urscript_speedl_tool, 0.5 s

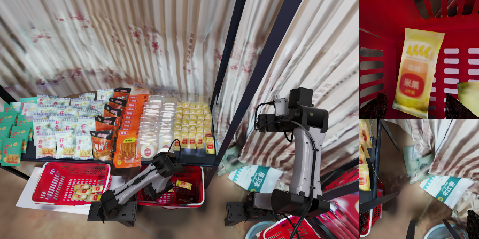R 380 663 428, -2 89 46, 100 1 1, 94. L -142 1256 336, -23 88 41, 96 27 -4, 55. Camera 1415, 2 83 56, 100 -2 0

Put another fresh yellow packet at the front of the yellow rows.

speedl(in_tool([0.000, 0.000, 0.000, 0.00, 0.00, 0.00]), a=5) # right
rq_move(0) # right
speedl(in_tool([-0.008, -0.001, 0.023, 0.00, 0.00, -0.01]), a=5) # left
rq_move(143) # left
